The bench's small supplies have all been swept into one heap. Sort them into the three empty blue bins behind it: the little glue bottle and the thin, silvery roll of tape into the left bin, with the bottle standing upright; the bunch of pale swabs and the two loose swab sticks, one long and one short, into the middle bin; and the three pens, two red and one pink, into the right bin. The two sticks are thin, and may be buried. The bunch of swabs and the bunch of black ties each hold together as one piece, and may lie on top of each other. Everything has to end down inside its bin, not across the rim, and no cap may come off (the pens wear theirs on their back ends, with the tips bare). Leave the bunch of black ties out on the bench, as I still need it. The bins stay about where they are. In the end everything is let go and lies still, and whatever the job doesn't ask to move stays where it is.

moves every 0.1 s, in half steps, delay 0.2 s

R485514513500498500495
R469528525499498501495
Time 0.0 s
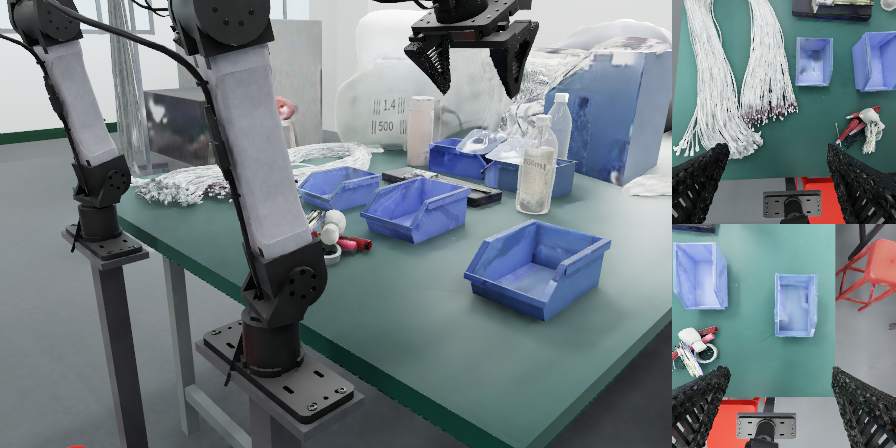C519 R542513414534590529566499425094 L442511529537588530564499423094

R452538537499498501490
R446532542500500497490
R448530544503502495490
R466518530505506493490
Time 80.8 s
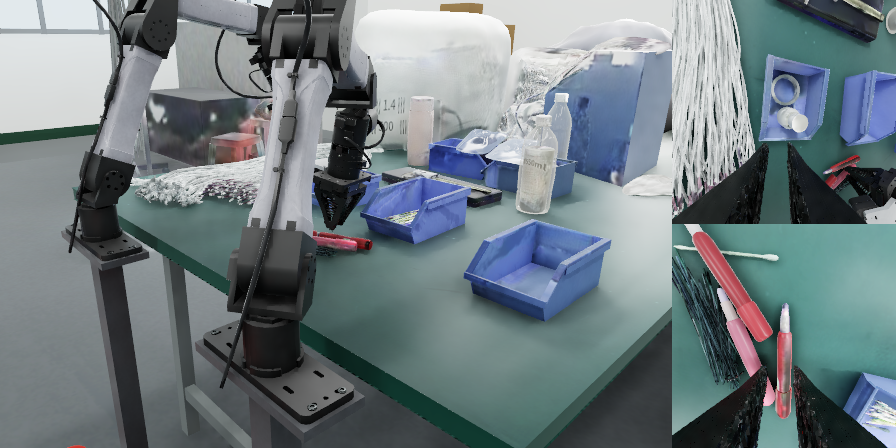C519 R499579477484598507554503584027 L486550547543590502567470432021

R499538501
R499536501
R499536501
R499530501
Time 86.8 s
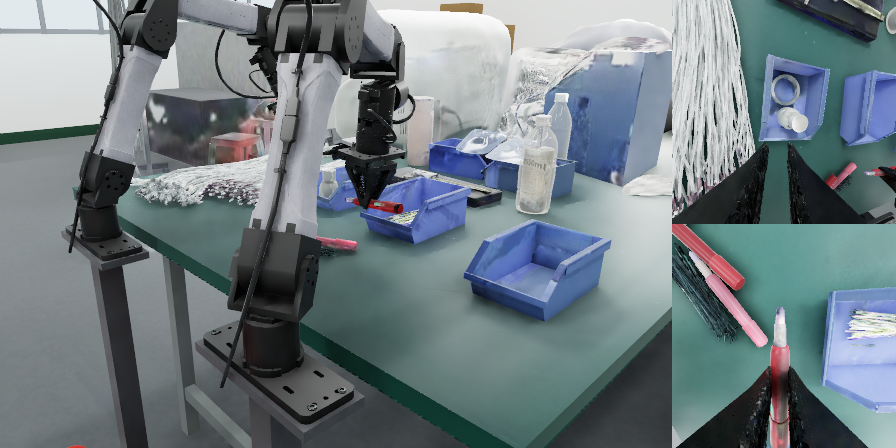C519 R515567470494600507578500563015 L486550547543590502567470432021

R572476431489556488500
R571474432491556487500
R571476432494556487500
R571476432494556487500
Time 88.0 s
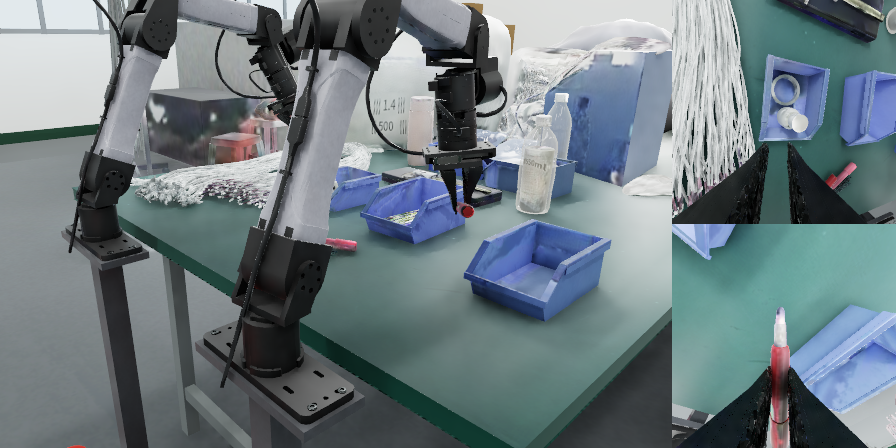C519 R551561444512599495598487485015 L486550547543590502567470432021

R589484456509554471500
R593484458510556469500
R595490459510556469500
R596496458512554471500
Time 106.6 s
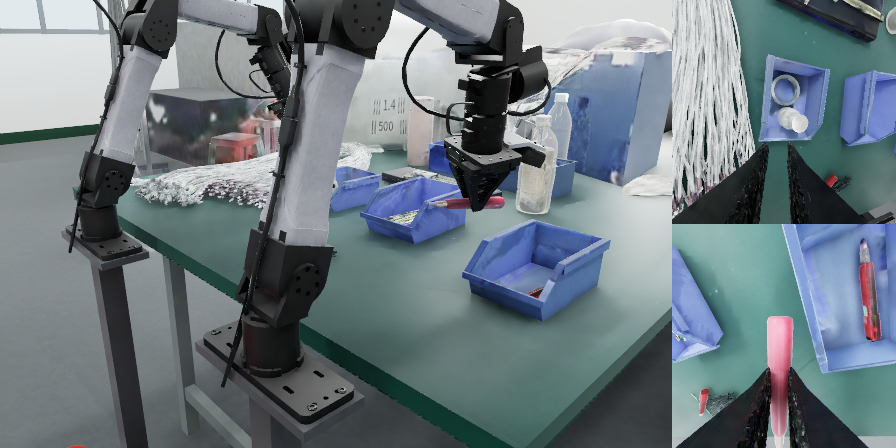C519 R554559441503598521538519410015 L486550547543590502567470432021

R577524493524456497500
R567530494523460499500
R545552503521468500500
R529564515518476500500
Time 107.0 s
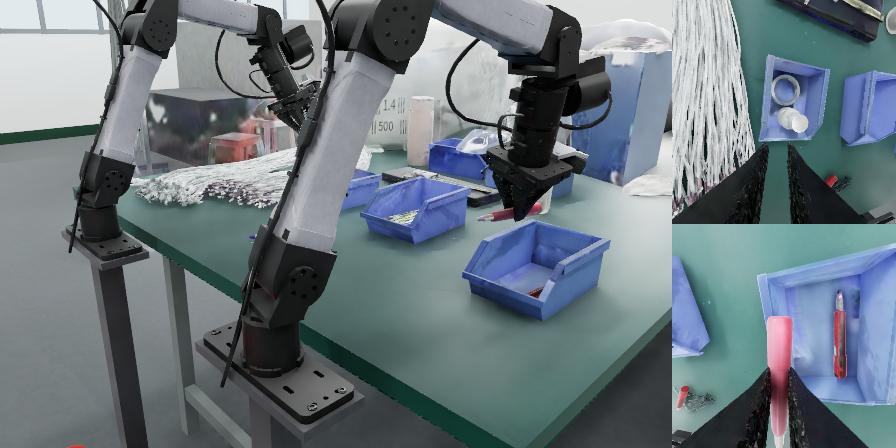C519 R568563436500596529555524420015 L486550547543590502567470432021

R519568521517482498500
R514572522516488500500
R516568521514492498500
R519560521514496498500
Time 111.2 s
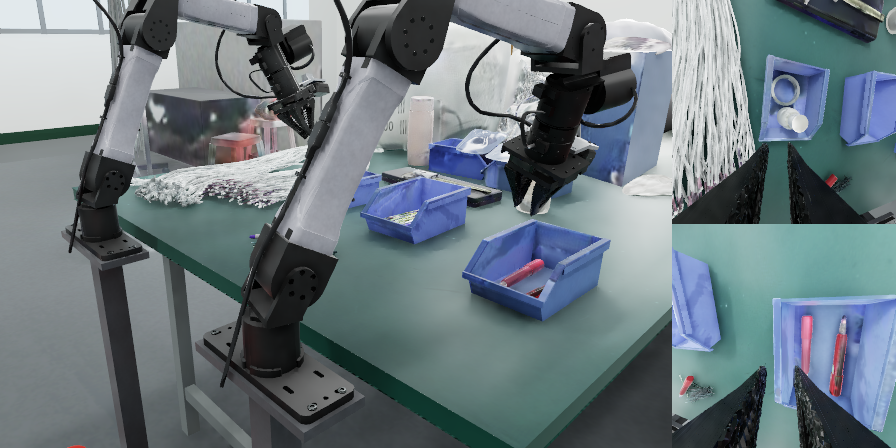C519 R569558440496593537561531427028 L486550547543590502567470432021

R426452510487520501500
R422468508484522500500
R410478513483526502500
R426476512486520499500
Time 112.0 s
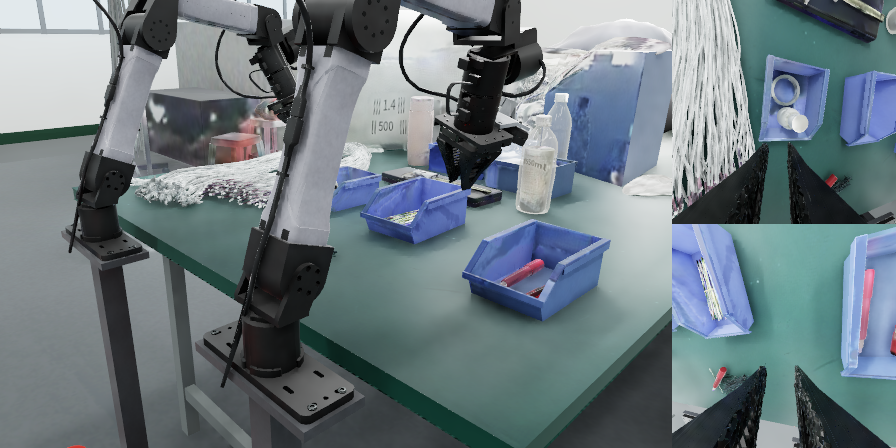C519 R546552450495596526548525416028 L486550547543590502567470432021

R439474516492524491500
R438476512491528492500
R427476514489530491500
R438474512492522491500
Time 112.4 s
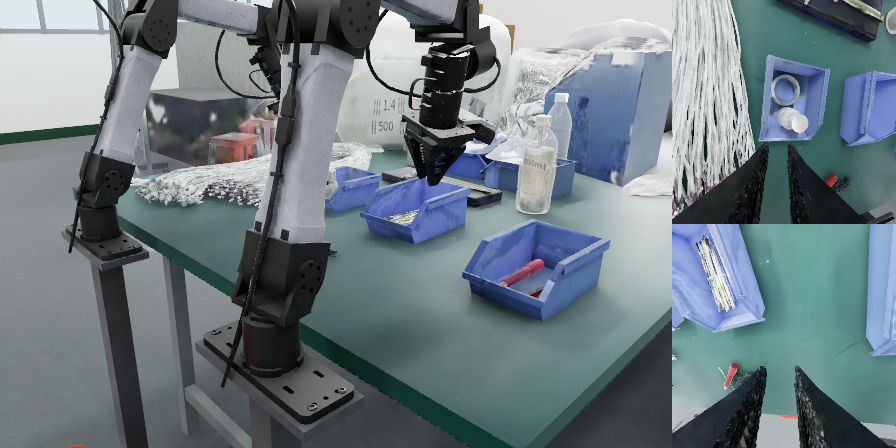C519 R534552456496597522542522412028 L486550547543590502567470432021

R439476509492524491500
R439476506491528490500
R429476510489530491500
R437476505491524492500
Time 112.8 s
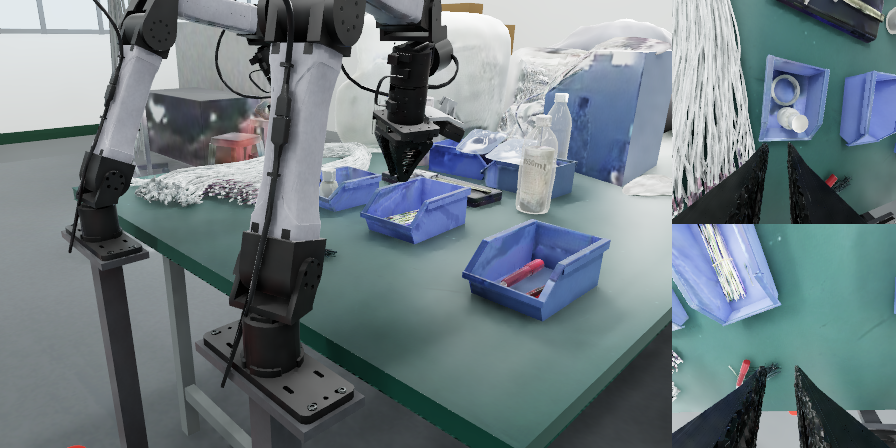C519 R524552461497598519537519409028 L486550547543590502567470432021

R442476506492526491500
R444478509491528490500
R435480517489530488500
R447482515491524490500
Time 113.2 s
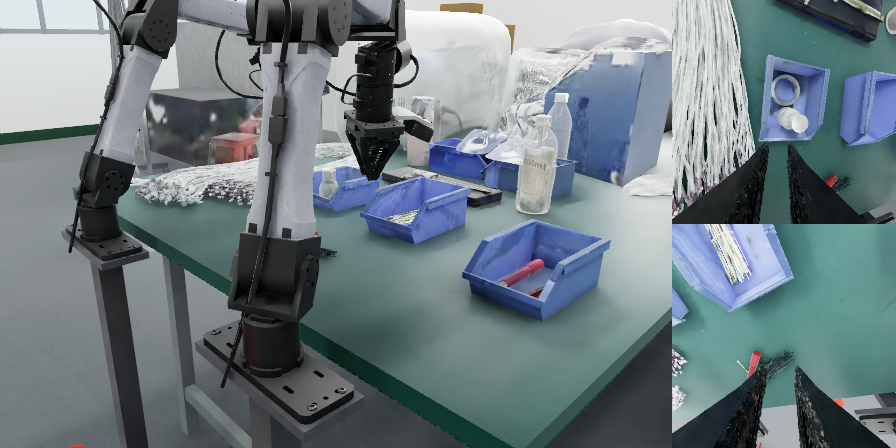C519 R513552465498599515529514405028 L486550547543590502567470432021

R448498514489524491500
R450508512486528491500
R441512518485528489500
R451506514489522488500
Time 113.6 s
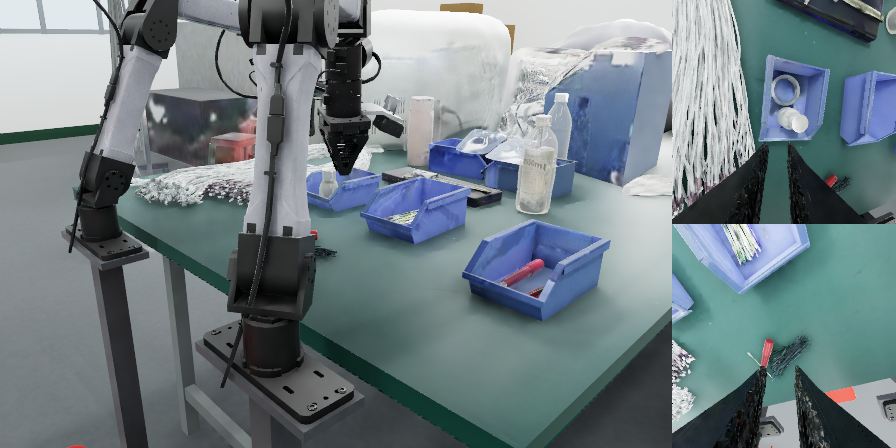C519 R502552469500599512521511403028 L486550547543590502567470432021

R454512511491522490500
R458520510491524490500
R454528517491524487500
R461524513492520488500
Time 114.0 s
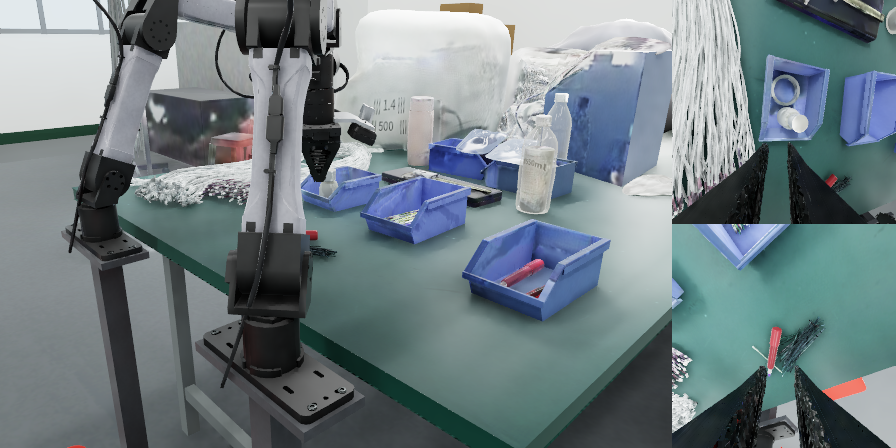C519 R491556474501600506512506401028 L486550547543590502567470432021

R468520512495518488500
R482516513499516487500
R486516515501514486500
R488516516502512487500
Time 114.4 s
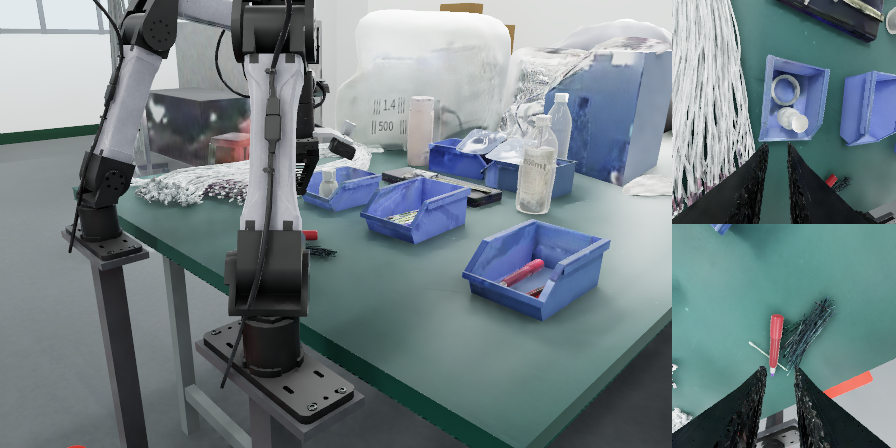C519 R484562475502600500507500400028 L486550547543590502567470432021

R488512516504508489500
R492510515504508489500
R496508514504506489500
R495508512502506487500
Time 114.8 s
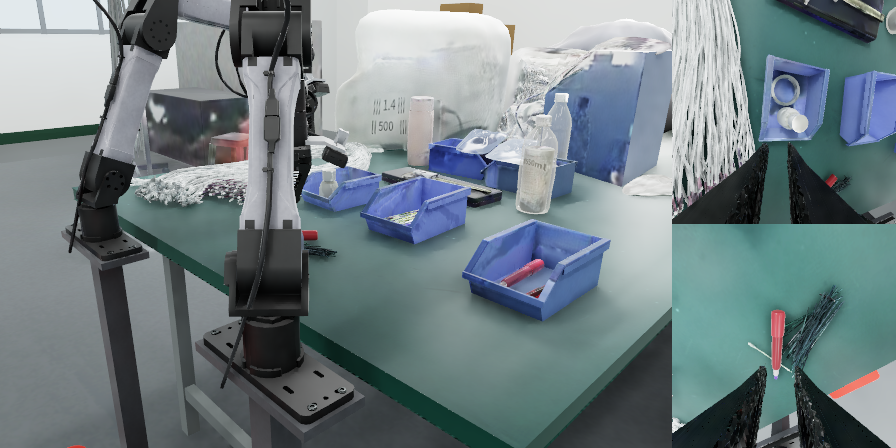C519 R481566476503600499502499400028 L486550547543590502567470432021

R495508512502506487500
R494508511502506487500
R496502511504504489500
R501496510504504489500
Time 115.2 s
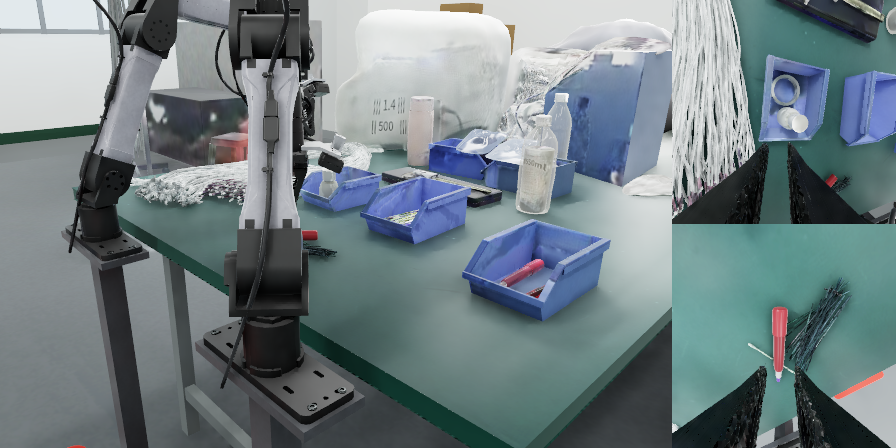C519 R479569477503600498500498400028 L486550547543590502567470432021

R505492509504502489500
R507492507504502489500
R507492507504502489500
R505492509504502489500
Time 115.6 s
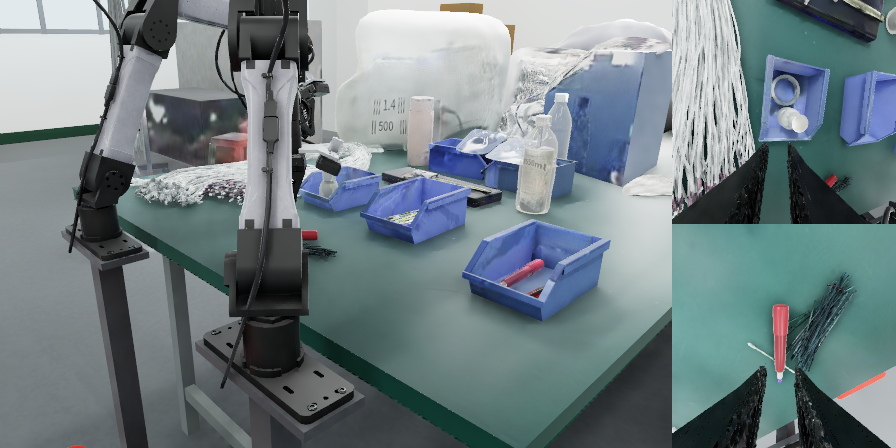C519 R479570477503600498499498400028 L486550547543590502567470432021

R504492507503500492500
R502494506503500495500
R503496500
hold
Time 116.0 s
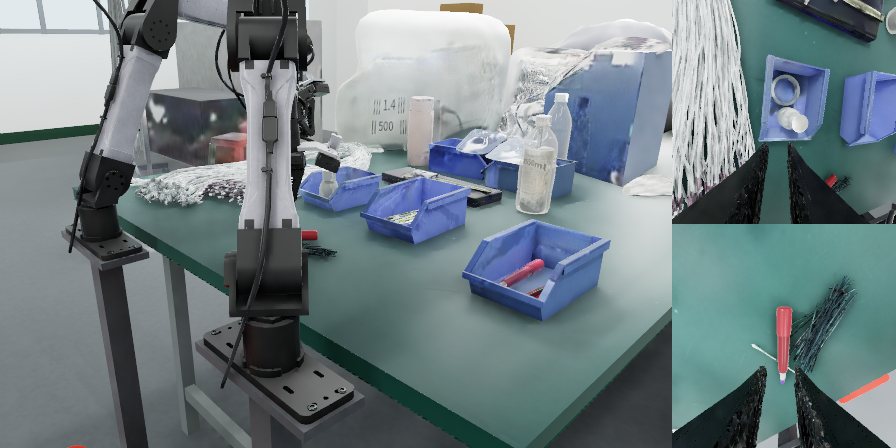C519 R479569478507600499499499400028 L486550547543590502567470432021

hold
hold
hold
R489508499
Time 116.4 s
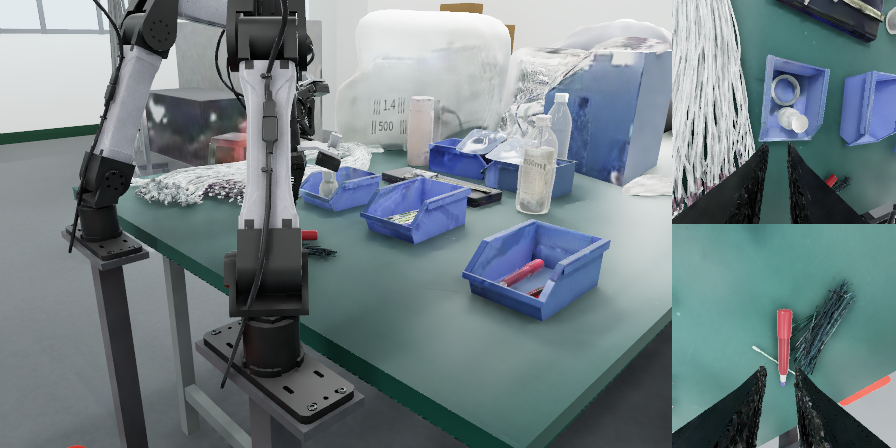C519 R479569479508600500499500400028 L486550547543590502567470432021

R477518499
R460536498
R452550491
R460554488
R474556488
R486556491496504501500
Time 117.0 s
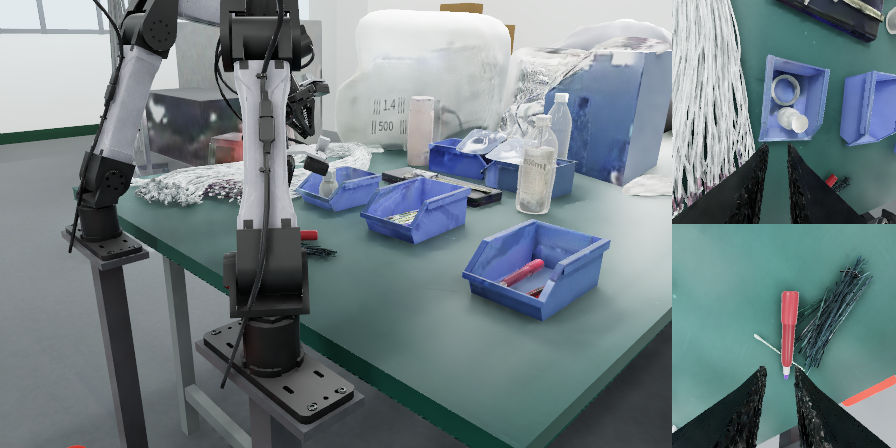C519 R472572479508600502501502400028 L486550547543590502567470432021

R491554490494504500500
R491548490
R492542488
R497540487
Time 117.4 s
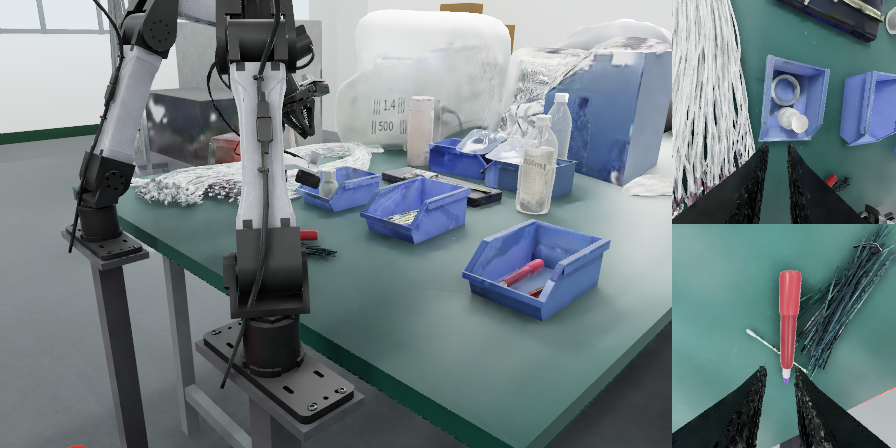C519 R470577480508600502499502400028 L486550547543590502567470432021

R501540486
R502542485494500500500
R502542485493500501500
R502534485493500501500
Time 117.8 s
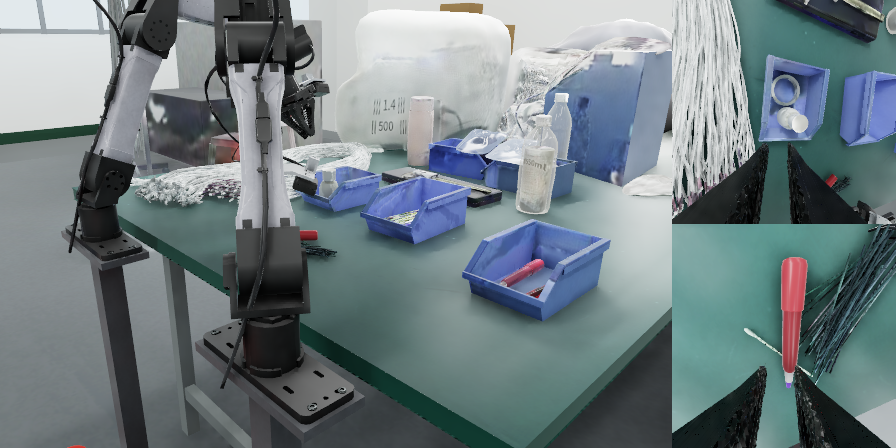C519 R469580480508600503499503400028 L486550547543590502567470432021

R502528485493500501500
R502524485493500501500
R501522483493500501500
R503524482493500501500
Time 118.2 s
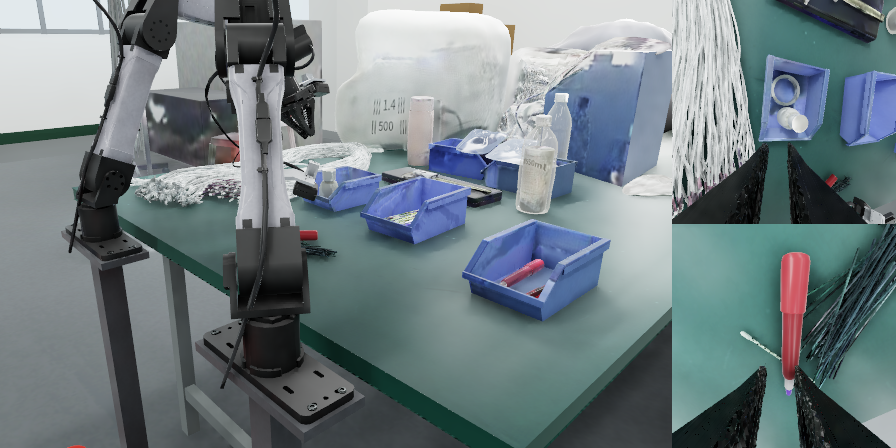C519 R469582480508600503499503400028 L486550547543590502567470432021

R503524482493500501500
R502522485493500501500
R501516489
hold
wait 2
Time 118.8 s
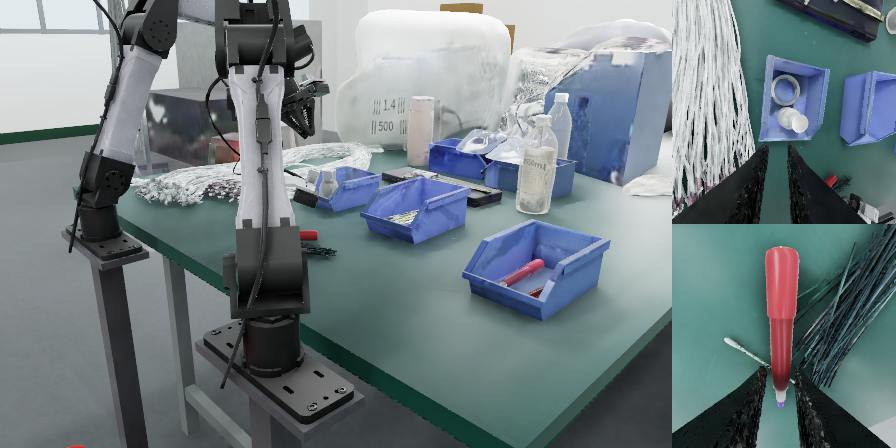C519 R470585478508600500499500400028 L486550547543590502567470432021

R499498499500500500495
R499498499500500500495
R499498499500500500492
R500498500500500500492
R499498499500500500492
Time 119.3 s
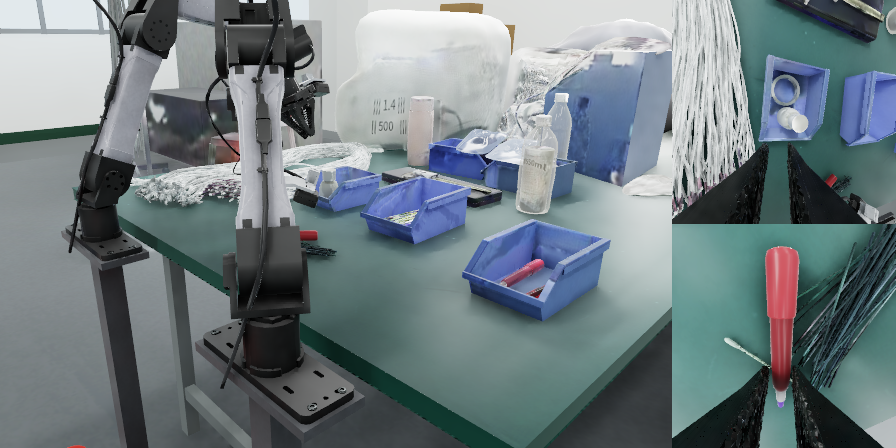C519 R470585478508600500499500400022 L486550547543590502567470432021

R500498500500500500492
R500498500500500500493
R500500500500500500494
R500498500500500500495
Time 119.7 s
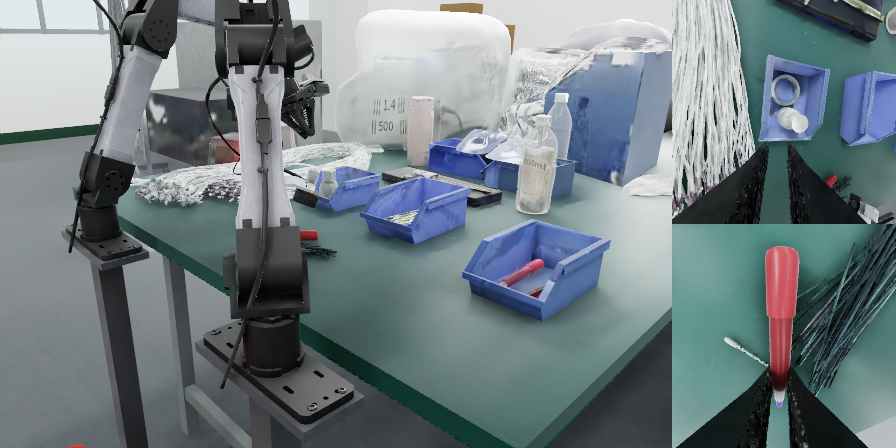C519 R470585478508600500499500400015 L486550547543590502567470432021

R500498500500500500506
R500488500
R500474500
R500452500
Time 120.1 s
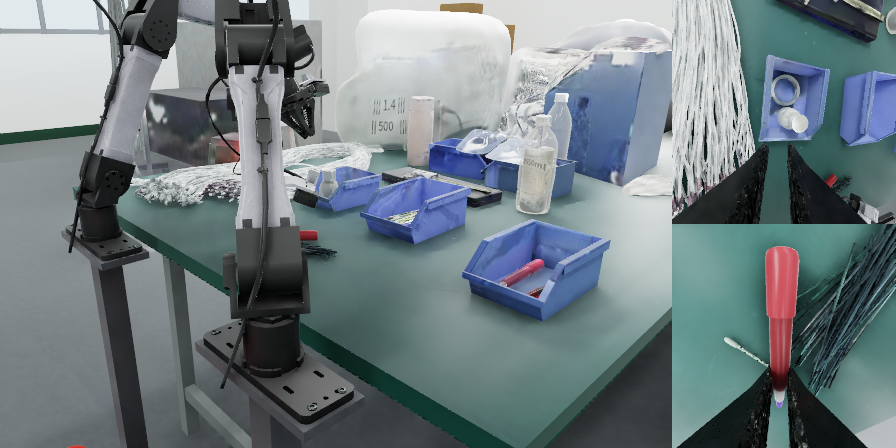C519 R470585478508600500499500400015 L486550547543590502567470432021

R501428499
R500406500
R500394497
R500410494
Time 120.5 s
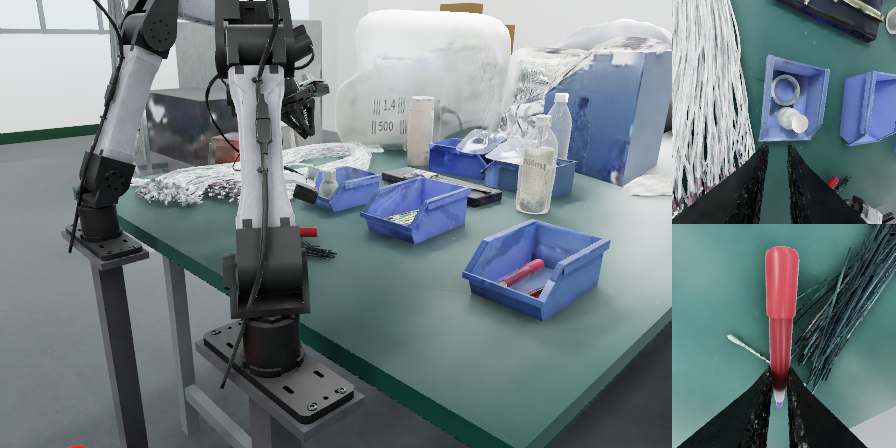C519 R470582478508600499499499400015 L486550547543590502567470432021

R502430490
R502446487
R502450493
R500452497
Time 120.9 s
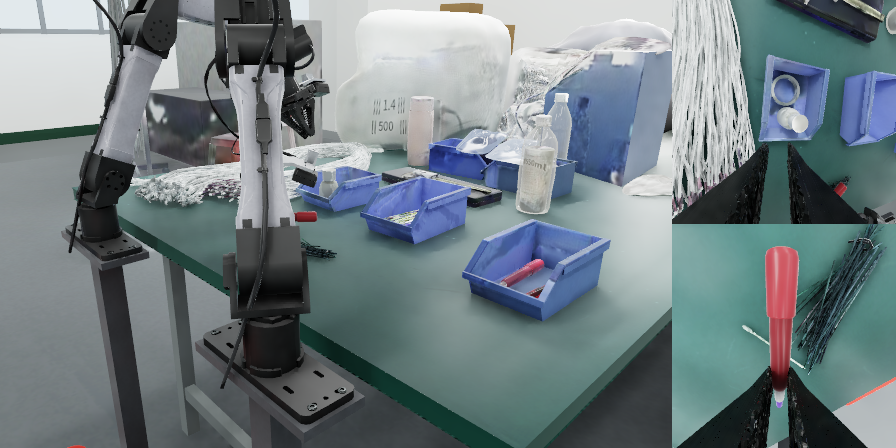C519 R469576478509600498499498400015 L486550547543590502567470432021

R501450499507500502500
R501456501507500502500
R500468503
R499488501
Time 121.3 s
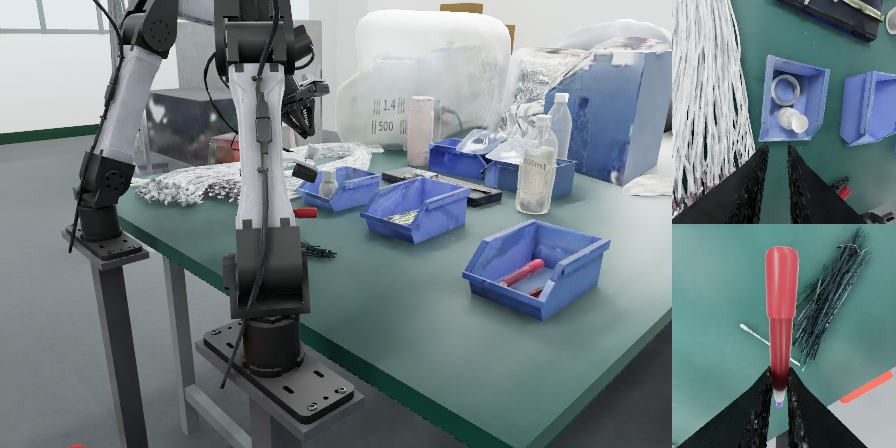C519 R469571478508600499499499400015 L486550547543590502567470432021

R499504499
R500508497
R500508500
R500508500
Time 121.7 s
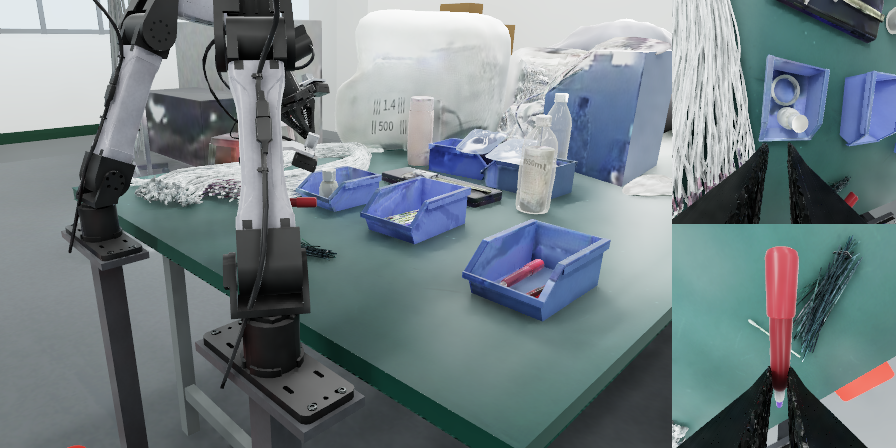C519 R469569478508600500499500400015 L486550547543590502567470432021

R500508500
R500508500
R500508500
R500508500
R500508500
R500508500
R520502490500496500500
R541498477500490500500
R565490464500486500500
R580470467506484500500
R584458474511480501500
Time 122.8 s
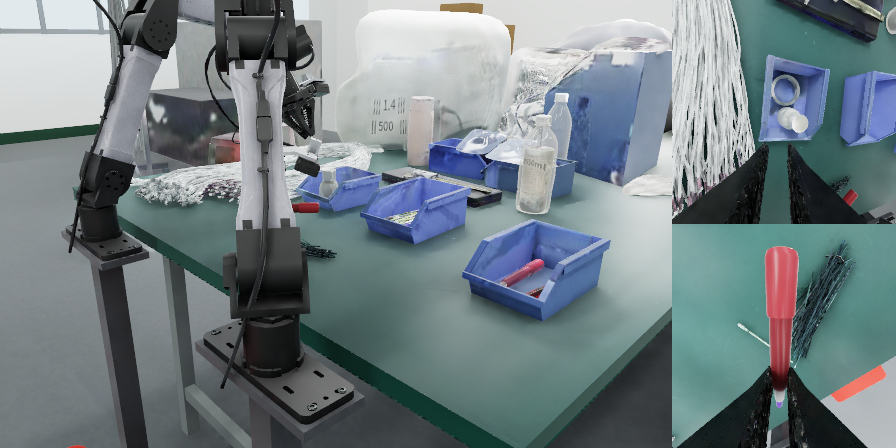C519 R473572473508600494502494400015 L486550547543590502567470432021

R561464484513480499500
R558472481510478499500
R562478477510476499500
R577476469507478499500
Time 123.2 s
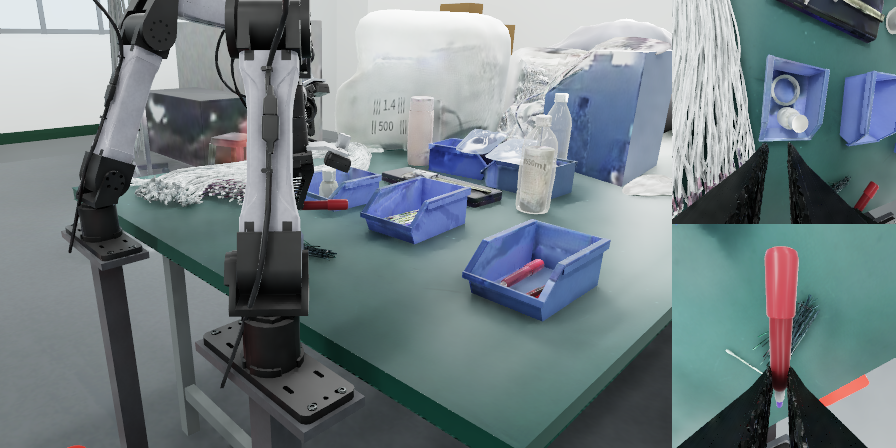C519 R484567468507600497507496400015 L486550547543590502567470432021

R565476480510482499500
R564474481510480499500
R564478476509476498500
R576478468509476498500
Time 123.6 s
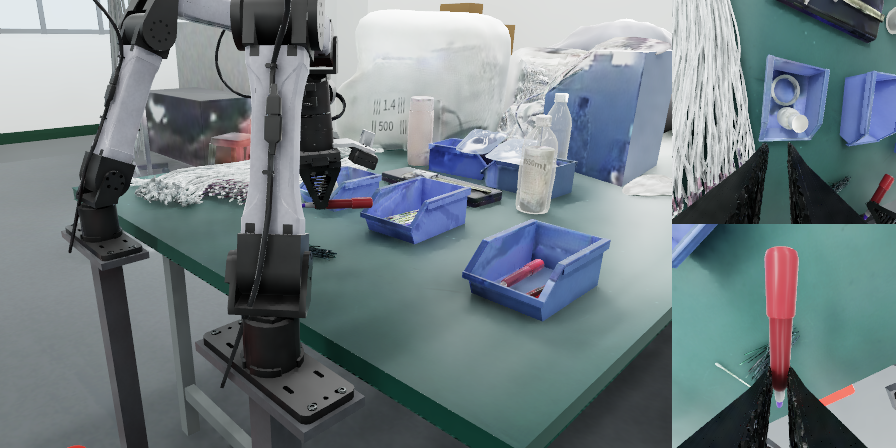C519 R495565462507600497516496401015 L486550547543590502567470432021

R562480477509480498500
R562480477511478498500
R564482476509476498500
R577482467509474498500
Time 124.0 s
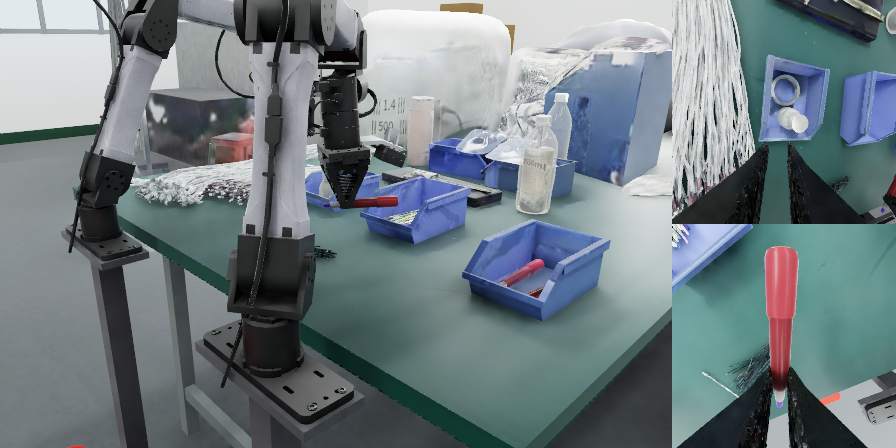C519 R504563457507600498522496403015 L486550547543590502567470432021

R565482477510480496500
R561484475509476498500
R564484476510474496500
R577484469510474496500
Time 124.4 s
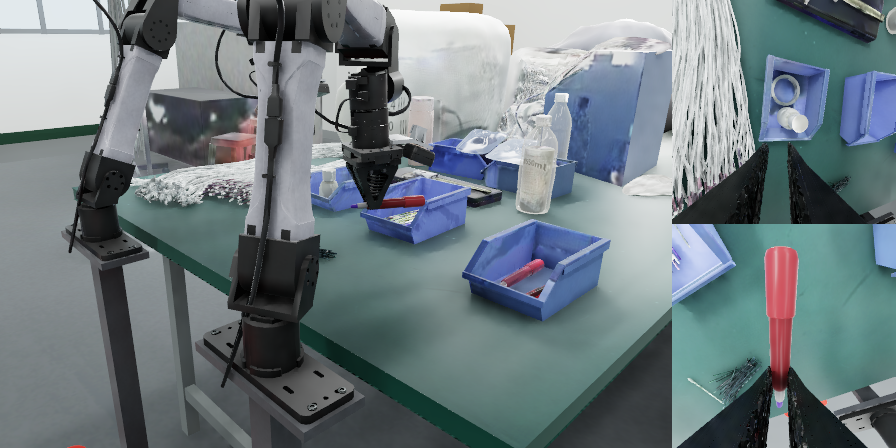C519 R515561451506600499529497404015 L486550547543590502567470432021

R564486476509480495500
R564486478509476495500
R565488477509474495500
R578486471510474494500
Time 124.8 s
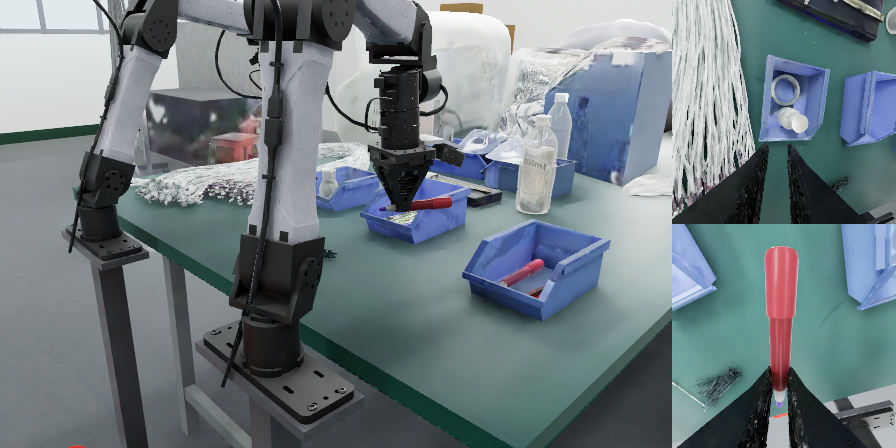C519 R525561445505600499537497407015 L486550547543590502567470432021

R569486479510480494500
R570486483510476491500
R575486485510474491500
R589486480512474492500
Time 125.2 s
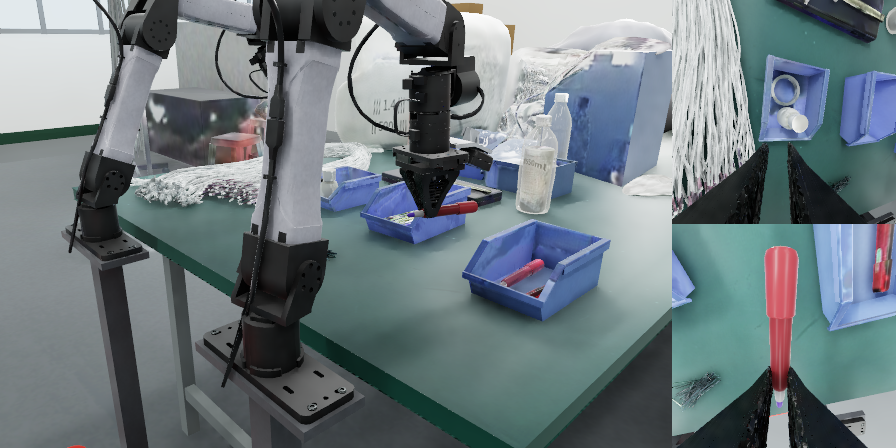C519 R535561438504600499544497410015 L486550547543590502567470432021

R581486489510480491500
R580492491509478492500
R580500488507474493500
R590502482509474495500
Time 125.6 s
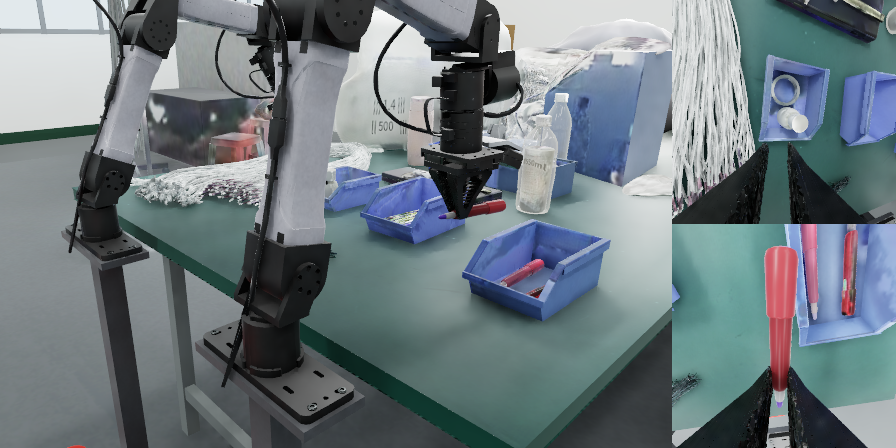C519 R545559432506600501551498414015 L486550547543590502567470432021

R577500485507480493500
R574510488507478493500
R576520489507476493500
R586528485507476493500
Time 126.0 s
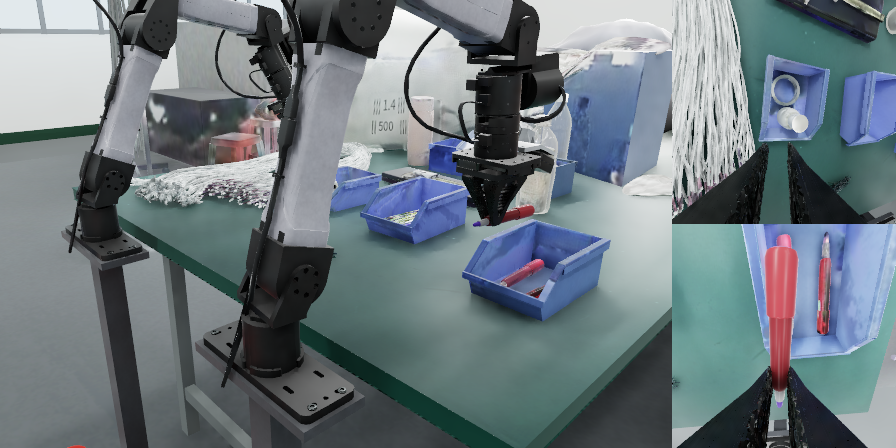C519 R555560427505600502558499418015 L486550547543590502567470432021

R574550488509482492500
R558564499508486491500
R540570512509488489500
R528576513507490493500
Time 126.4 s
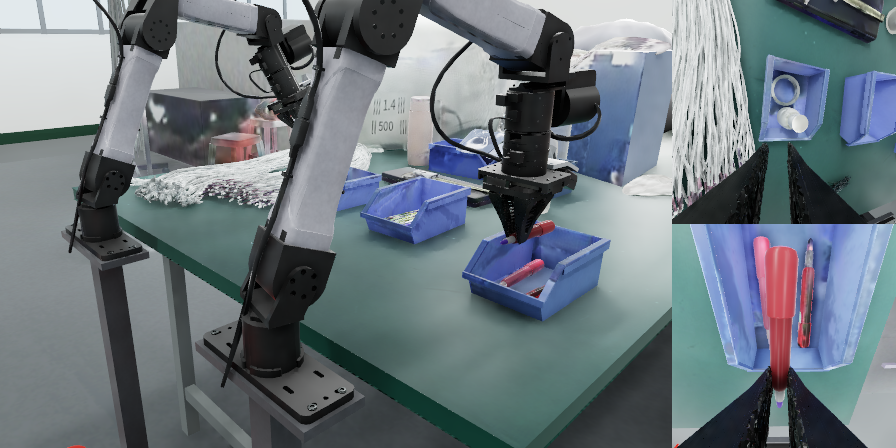C519 R564566422504600503565500424015 L486550547543590502567470432021

R523570511506494495500
R526558512507496493500
R525548510507498493500
R522536510507500493500
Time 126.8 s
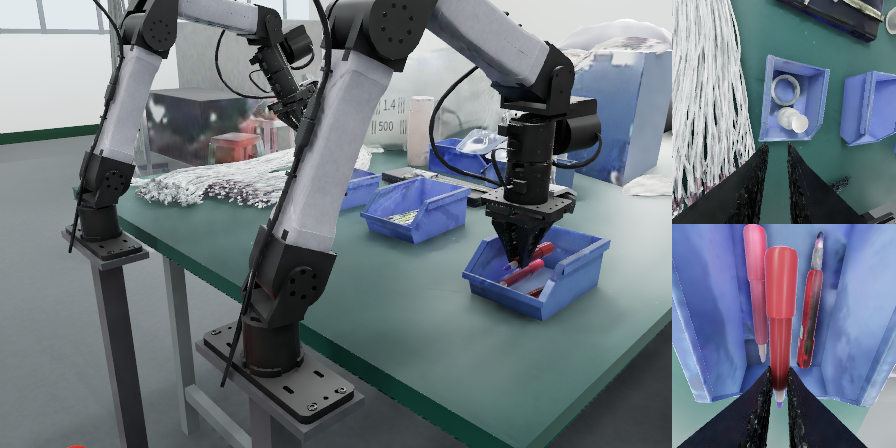C519 R564575422504600503568500426015 L486550547543590502567470432021

R519534510506500495500
R517532507506500495500
R515536505504500496500
R512536505
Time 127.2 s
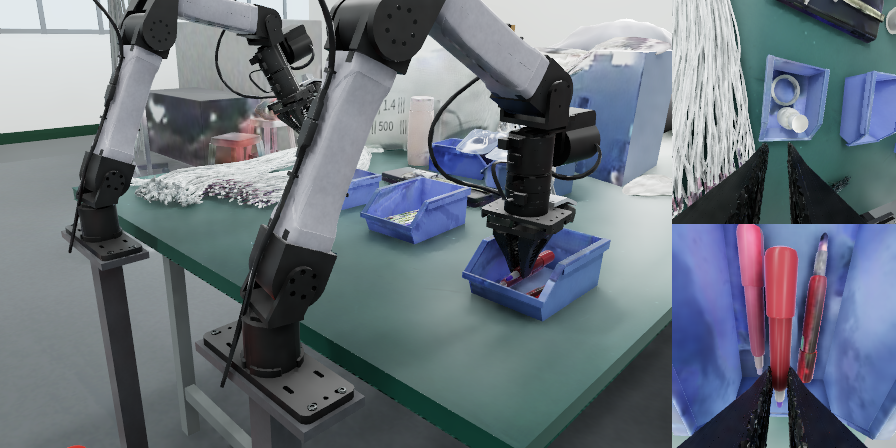C519 R565578423505600504568500427015 L486550547543590502567470432021

R514536507
R512534505
R512528505
R512524505
